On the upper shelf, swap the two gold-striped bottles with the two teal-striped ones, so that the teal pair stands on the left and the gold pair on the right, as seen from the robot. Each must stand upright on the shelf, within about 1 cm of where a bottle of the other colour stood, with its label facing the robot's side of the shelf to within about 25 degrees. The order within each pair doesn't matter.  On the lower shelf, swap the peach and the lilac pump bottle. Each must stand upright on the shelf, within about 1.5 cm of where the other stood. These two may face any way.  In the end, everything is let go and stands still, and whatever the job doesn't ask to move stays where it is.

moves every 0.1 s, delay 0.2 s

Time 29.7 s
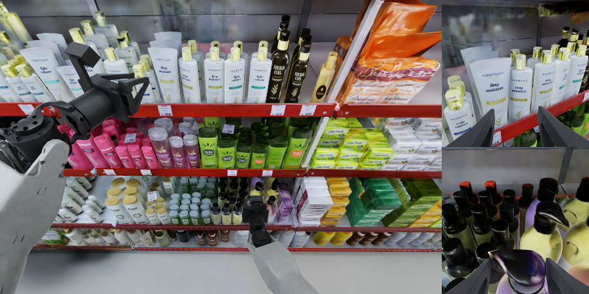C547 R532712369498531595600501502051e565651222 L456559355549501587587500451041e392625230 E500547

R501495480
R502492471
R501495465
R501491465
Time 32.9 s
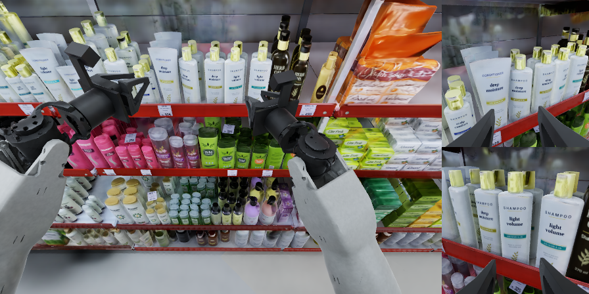C547 R517569363461500592592500539041e575645244 L456559355549501587587500451041e392625230 E500547

R490481520e500485529
R494490515
R495496512
R495496507
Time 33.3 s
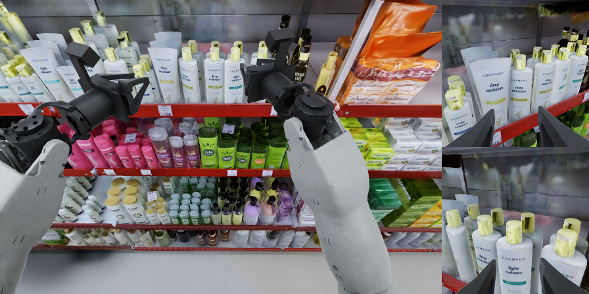C547 R515559372461500592592501539041e572639257 L456559355549501587587500451041e392625230 E500547

R495497506
R494498506e509494509
R493499507e511494510
R495499507
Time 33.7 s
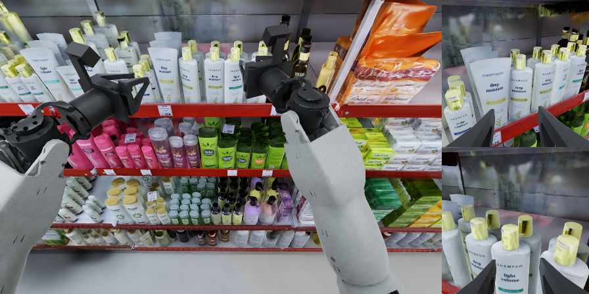C547 R514559375462500592592502538041e572638260 L456559355549501587587500451041e392625230 E500547

R499498508
R498499506
R498499503e507496505
R498499501e507497503
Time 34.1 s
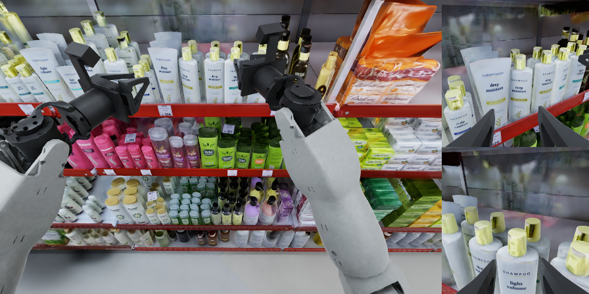C547 R512559377461501592592501539041e574636263 L456559355549501587587500451041e392625230 E500547

hold
hold
hold
hold
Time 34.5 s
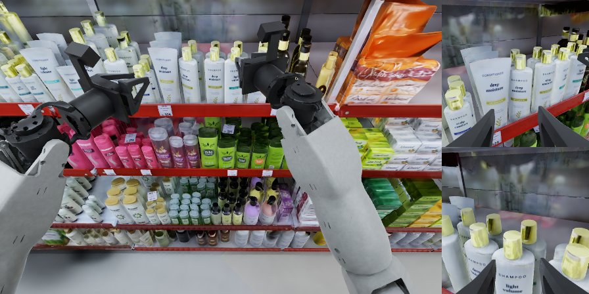C547 R513559378461501592592501539041e575635264 L456559355549501587587500451041e392625230 E500547

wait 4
R495501506
R490502512
R488502519
R487499522e499488517 Le492493498
R490498520e502488517 Le490491497
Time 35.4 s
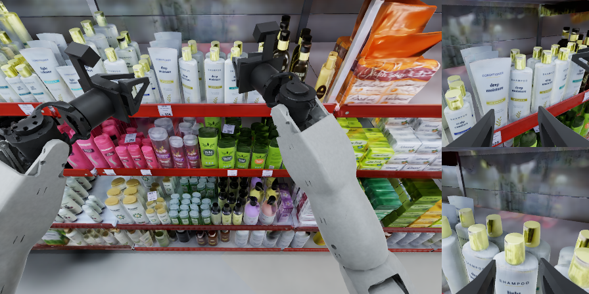C547 R510560382461501592592501539041e575634266 L456559355549501587587500451041e391624230 E500547

R493497517
R499498511
R500499506
R500500502500500500470
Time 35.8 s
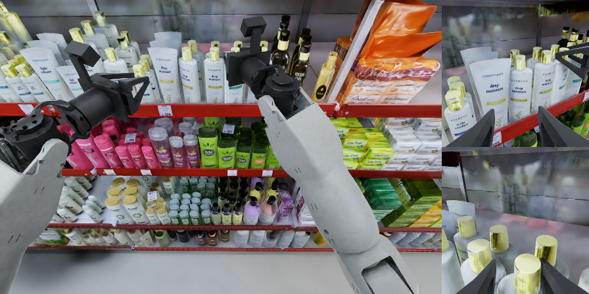C547 R506560388460501592592501540041e574631271 L456558355549501587587501451041e389622229 E500547

R500499501500500500470e505498502 Le495495498
R501500500500500500482e505498502 Le495496498
R502498500501501500489
R501498500501501500489
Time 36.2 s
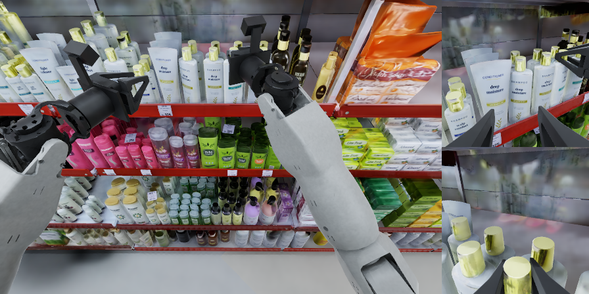C547 R506560389461501592592501539022e574630271 L456558355548500587587500452041e389622229 E500547

R500499500500500500490
R502489499
R502479499
R502469498
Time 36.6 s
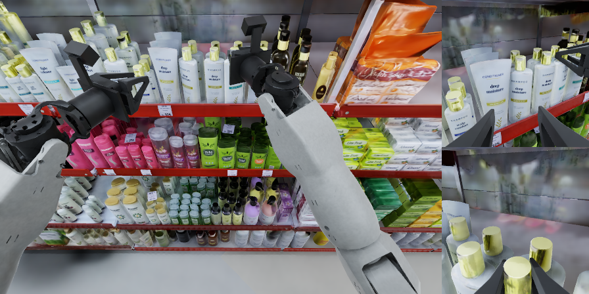C547 R506560389461501592592501539021e575629273 L456558355549500587587500451041e388622229 E500547

R504460496
R502467485e505490511
R500478477e510496504 Le494494498
R500490471 Le493494498
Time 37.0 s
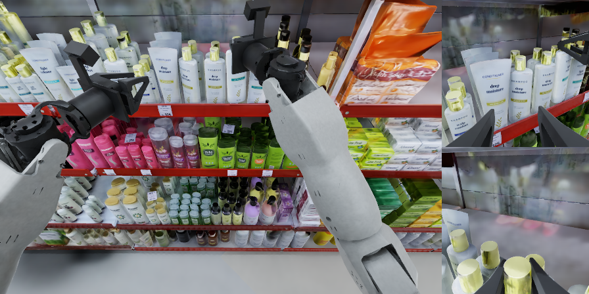C547 R508550388462502592592501538021e574627275 L456558355549500587587500451041e388621229 E500547

R502497470
R506500469
R510500470e521506489
R520499479501504500490e525503493
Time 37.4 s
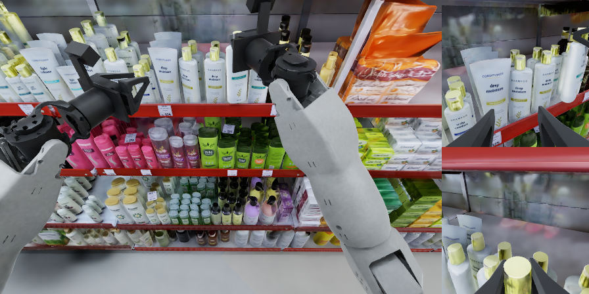C547 R507548377461502592592500539021e578628274 L456558355549501587587500451041e387620229 E500547

R529497487502508499490
R535496494501510500490 L508500504500498500500
R529498494500506501490e521500495 L517500508500496500500
R528500495500506501490e529497497 L526498511500495500500
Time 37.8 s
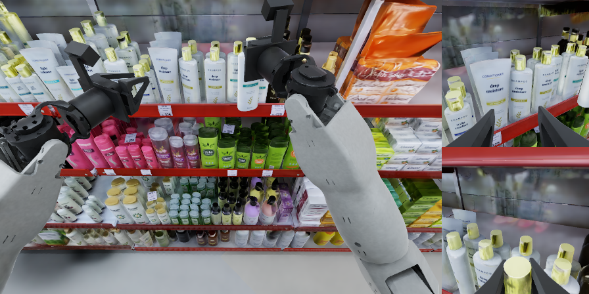C547 R517547371469501595595500531021e584629271 L456559356547501588588500453041e388621231 E500547

R535499498501507499490 L527494512501495499500
R537495498502509499490 L529493512502495499500e519506529
R533496496501507500490 L529494512501495499500e518504529
R529499495500506500490e524497494 L528494512501495500500
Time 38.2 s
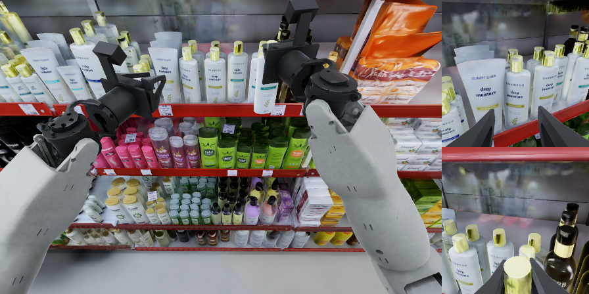C546 R527547375477501597597500523021e589629273 L464560365539501592592499461041e392623243 E500547

R530501496500507500490e528495494 L527492513502494500500
R534499497501508500490 L528494513501494500500
R535495497502508500490 L530497513500495499500
R530498496501506501490 L527495514501494499500e525502529
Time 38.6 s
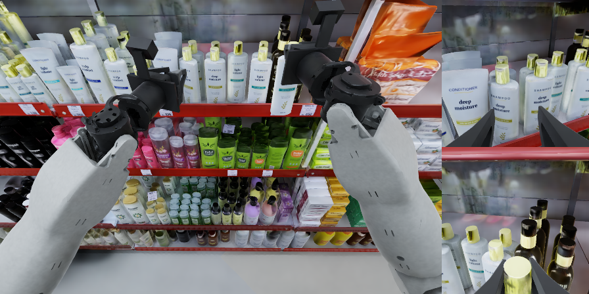C546 R539548374487502599599500513021e596629271 L475560369532501595595500468041e401626253 E500547

R528500496500506500490 L525495514500493499500e523499528
R521500497500505500490e515497495 L517495509500496500500
R516499497500504500490e515496497 L509493511
R516496497501503500490 L509497513
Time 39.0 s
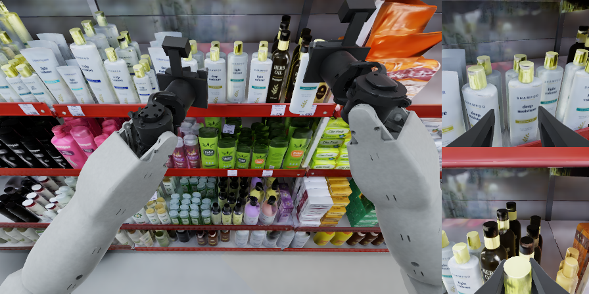C546 R549548373496502600600501504021e600629268 L484559374524501597597500476041e410627262 E500547

R516496497501504500490 L509500515e501492513
R514497497501503500490 L509498511e498491512
R510498498 L505496509
R510498498501502500490 L500497509
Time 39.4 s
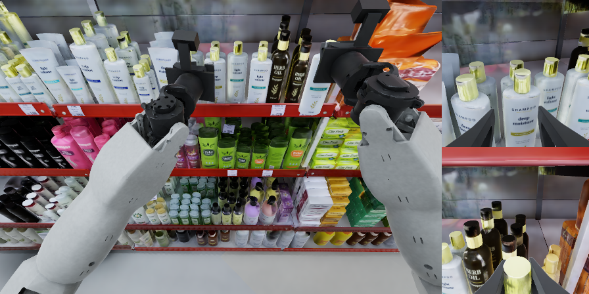C546 R554547372499501600600501501021e604629267 L488560378524501597597500476041e412626266 E500547

R509498498 L499499509
R508498498501502500490 L501499508
R509497498 L503499508e495492507
R508497498501502500490 L503499506e494492506
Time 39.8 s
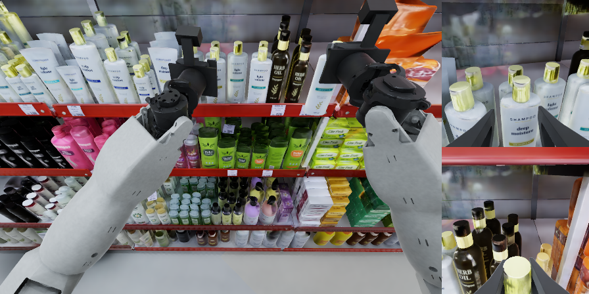C546 R557548372501502600600501499021e605629266 L487559381523501597597500477041e412624269 E500547

R505497498 L501497503
R501498498 L496497502
R500497498 L497499502
R500497498 L498499501
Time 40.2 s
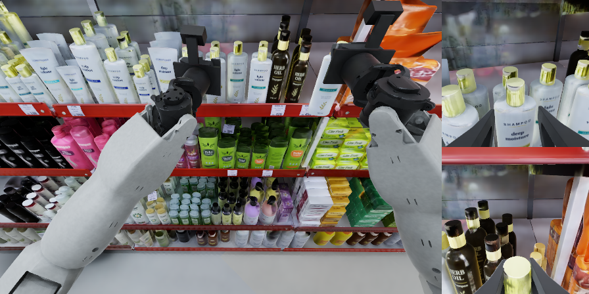C546 R559548372502501600600501498021e606629265 L489559382524501597597500476041e412622270 E500547

R501498498 L498499501
L498498501
L499499500
hold
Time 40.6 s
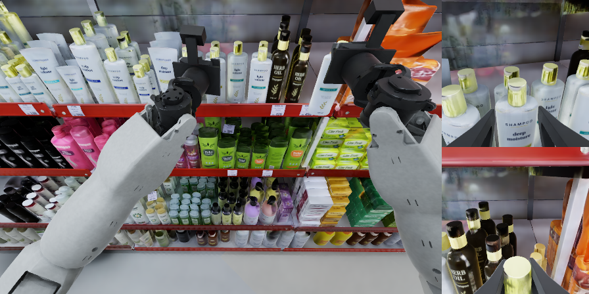C546 R559547371502501600600501498021e606629265 L489559383524501597597500476041e411622270 E500547

hold
hold
L504500507
L507500515
L508499522
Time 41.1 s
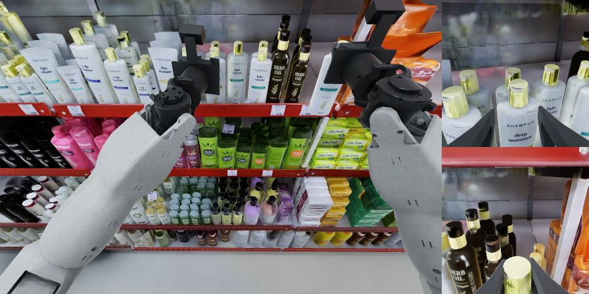C546 R559547371502501600600501498021e606629265 L488559383523501597597500477041e412622271 E500547

L510498523
L509498521
L507498518
L505498511
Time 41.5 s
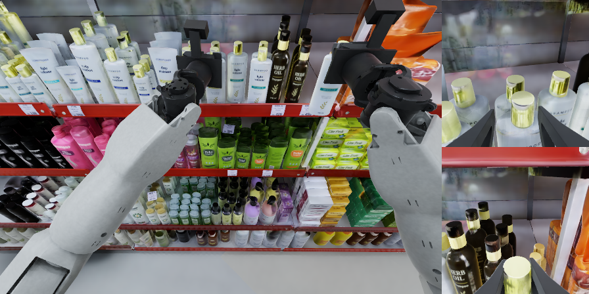C546 R559547371502501600600501498021e606629265 L490559392523502597597500477041e414620275 E500547

L505499505
L504499501501501500469
L504500500500501500469
L503501500500500500482
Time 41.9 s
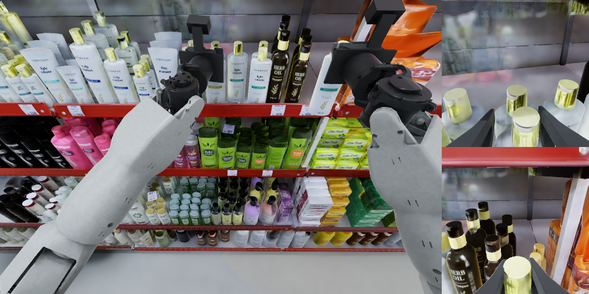C546 R559547371502501600600501498021e606629265 L491559395523501597597500477028e416619278 E500547

L502501500500500500489
L503500500500500500489
L502501500500500500489
L502490499
L501479499
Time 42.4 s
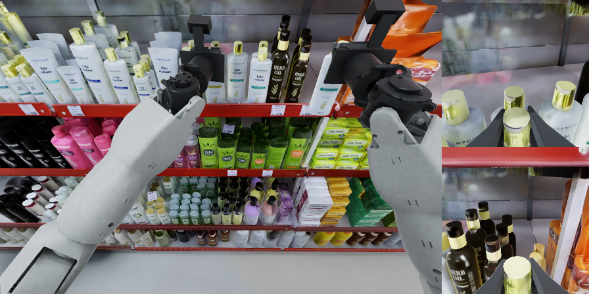C546 R559547371502501600600501498021e606629265 L492558395523500597597500477021e416619278 E500547

L501467498
L499459496
L496465488e496487510
L497476481e490492502
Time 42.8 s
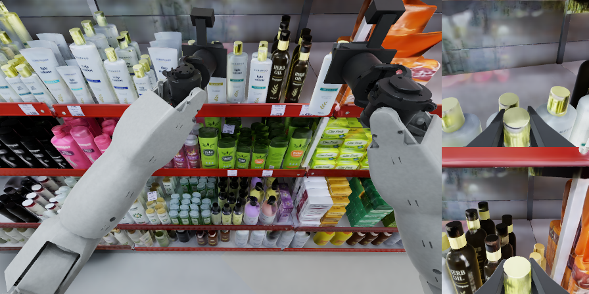C546 R559547371502501600600501498021e606629265 L493553395524503597597500476021e417617281 E500547

L502488481501499500490
L502495486501496501490
L512498491501494501490
L522497493501492500490
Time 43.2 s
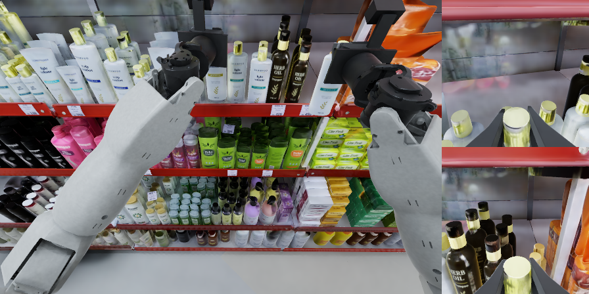C546 R559547371502501600600501498021e606629265 L492547389521502598598501479021e419616283 E500547

L529496495501491500490
L530492497502490499490
L521491501502492499490e547509509
L514491505501494499490e542508505
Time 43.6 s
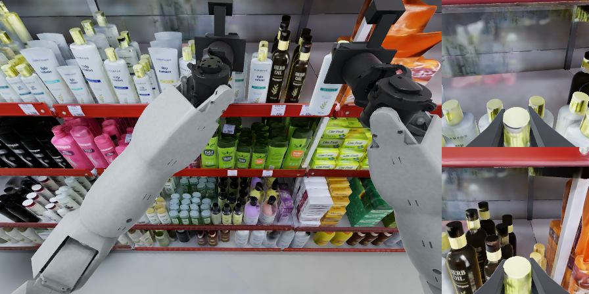C546 R559547371502501600600501498021e606629265 L501549387508502600600503492021e430618285 E500547

L506495513501497499490
L504500519
L497497515e512501501
L493501508e513508495
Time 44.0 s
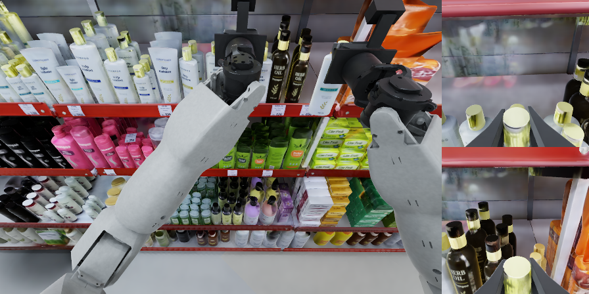C546 R559547371502501600600501498021e606629265 L508548391505502600600502495021e442621287 E500547

L496507501
L505514500
L501509501
L497504501e510508493
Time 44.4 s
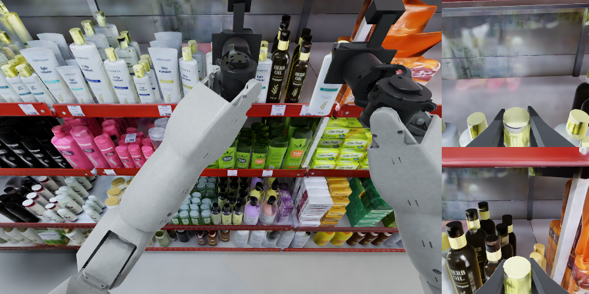C546 R559547371502501600600501498021e606629265 L506551394503502600600502497021e445622286 E500547

L496501500e512509492
L497505499
L502509498
L500506499
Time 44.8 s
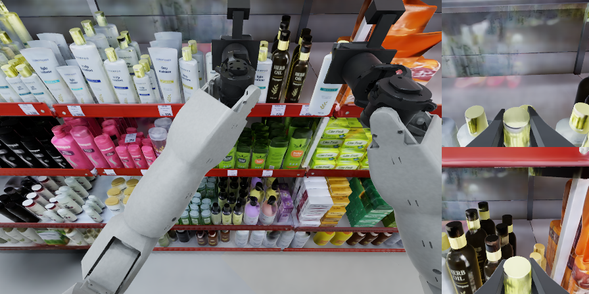C546 R559547371502501600600501498021e606629265 L505553394502501600600502498021e446625283 E500547

L498501499e507505495
L496498500e507504496
L497498500
hold
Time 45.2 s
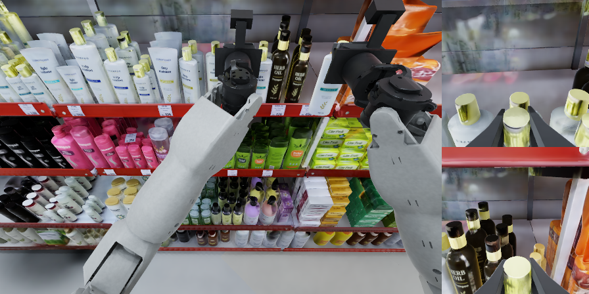C546 R559547371502501600600501498021e606629265 L505556394502501600600502498021e447627281 E500547

L499496499
L498496499
L498496499
L499496499
L498497500
L499498500
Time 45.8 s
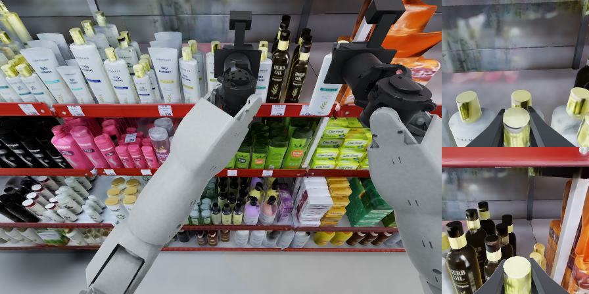C546 R559547371502501600600501498021e606629265 L506556394503502600600502497021e448627281 E500547

L499498500
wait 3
L502504498
L504509497
L504510497
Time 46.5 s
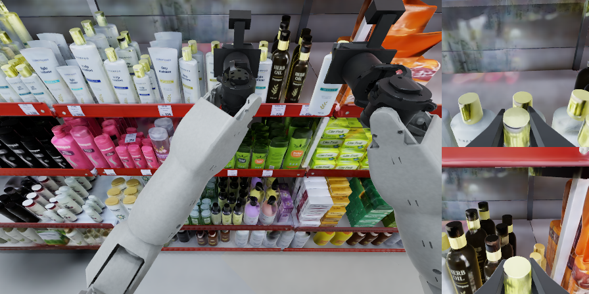C546 R559547371502501600600501498021e606629265 L505556394502501600600502498021e448628280 E500547

L503508499e509506494
L501505500499500500516e509505495
L502504499498500499516
L502503500498500500512
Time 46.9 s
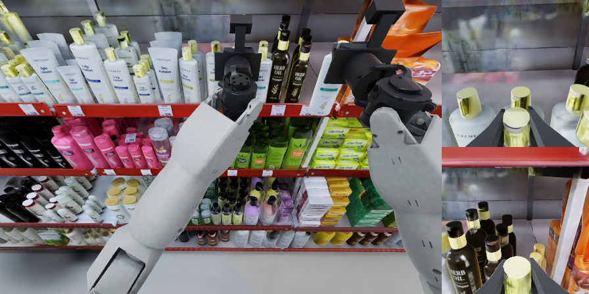C546 R559547371502501600600501498021e606629265 L506558393502500600600502498023e449629279 E500547

L501504500
L501505501
L501504501
L500503500
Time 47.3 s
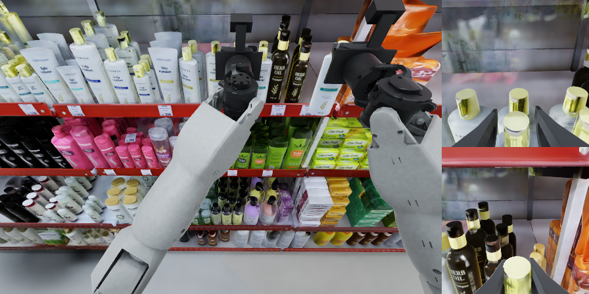C546 R559547371502501600600501498021e606629265 L506557393503500600600501497035e451629278 E500547

L500501491
L500500482
L500500473
L500502471
L493503473500501500496e504515479
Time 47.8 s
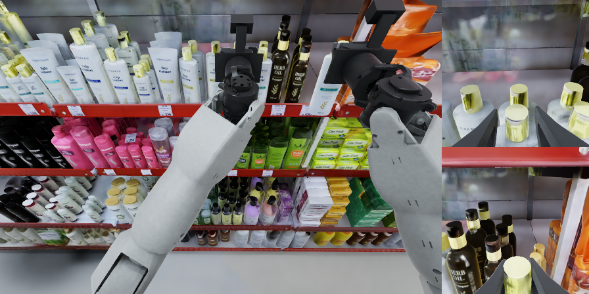C546 R559547371502501600600501498021e606629265 L506556388502500600600502498035e451631276 E500547

L487502476e500514479
L478503484500502499500
L475503490500503499500
L468503495500503500500
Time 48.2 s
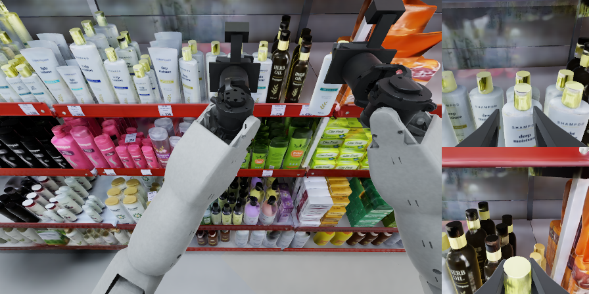C546 R559547371502501600600501498021e606629265 L503557378505501600600500495031e449635270 E500547

L465502496500502501500
L470503496500503501500
L471504497500503501500
L470503497500503501500e456493491
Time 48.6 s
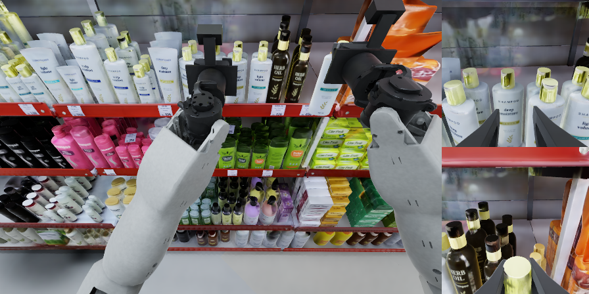C546 R559547371502501600600501498021e606629265 L491557377509500600600500491031e439636266 E500547

L470503496499503501500e452490490
L467501496500503501500
L464500497
L472504499500503500500
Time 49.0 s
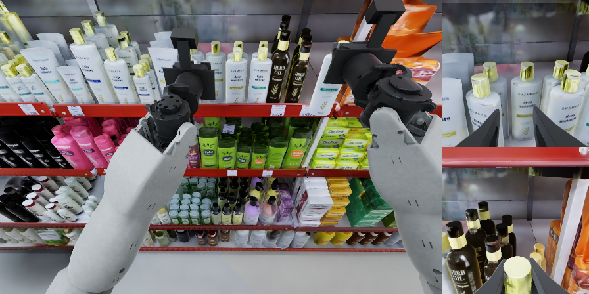C546 R559547371502501600600501498021e606629265 L479557376514501599599500486031e425634262 E500547

L478505500500504500500e459486488
L485503501e463484493
L489501507
L496500511
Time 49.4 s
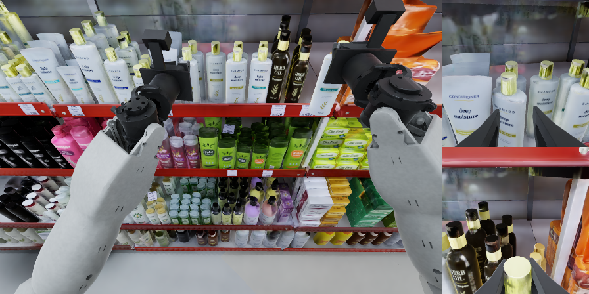C546 R559547371502501600600501498021e606629265 L471558375519501598598499481031e414631259 E500547

L502500512
L502499510e491490508
L503498508e489488508
L503498507
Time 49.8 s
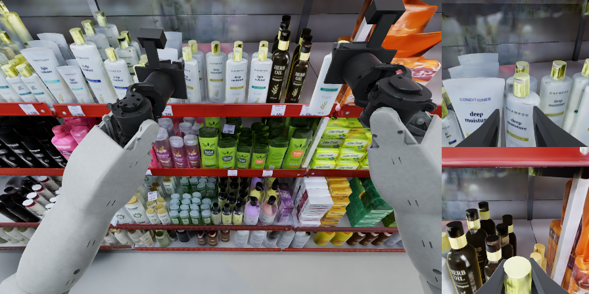C546 R559547371502501600600501498021e606629265 L471559379518501598598499482031e409628260 E500547

L498496508
L501498508
L502499506e494492505
L501499503e492493503
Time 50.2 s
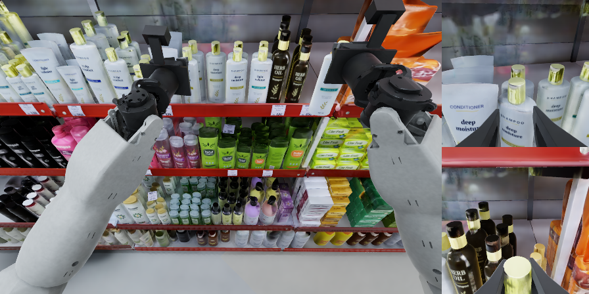C546 R559547371502501600600501498021e606629265 L472558382518501598598500482031e407625262 E500547

L499498501
L495498501
L497498501
L498498501
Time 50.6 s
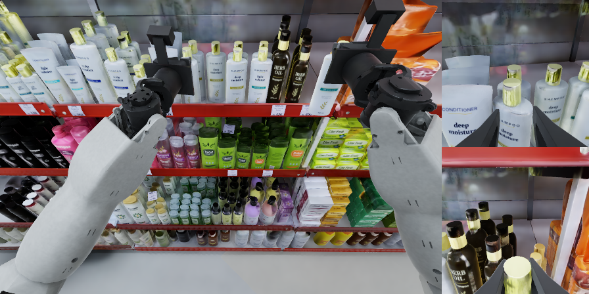C546 R559547371502501600600501498021e606629265 L473559382519501598598500481031e406624263 E500547

L498499501
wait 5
L501500508
L503500515
L505499523
L508500524
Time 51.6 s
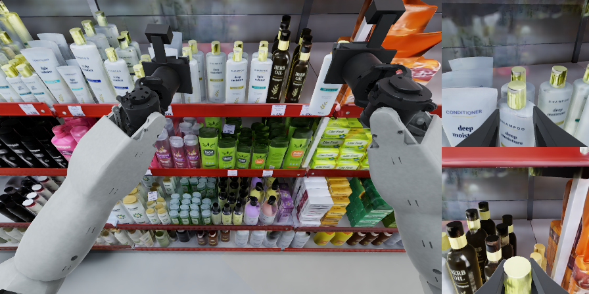C546 R559547371502501600600501498021e606629265 L471558385517501599599500483031e407623265 E500547

L509499522e506492516
L507498518e504492514
L505498511
L503500506
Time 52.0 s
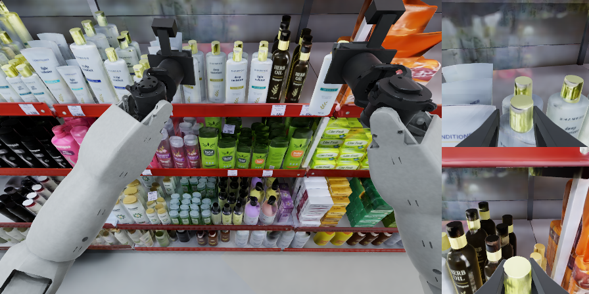C546 R559547371502501600600501498021e606629265 L473559394517501599599500483031e408621270 E500547

L504500502500501500479
L504500500499501500479
L504501500499501500488
L504500499500501500489
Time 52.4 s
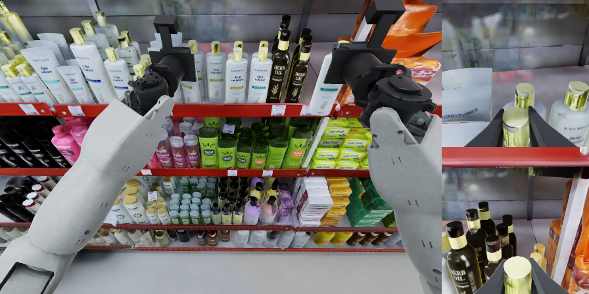C546 R559547371502501600600501498021e606629265 L473558395517501599599500483022e408619272 E500547

L504499499500501500489
R490500501 L505489499
R480500501 L506479499
R472498502 L507468498
R465499502 L507462495
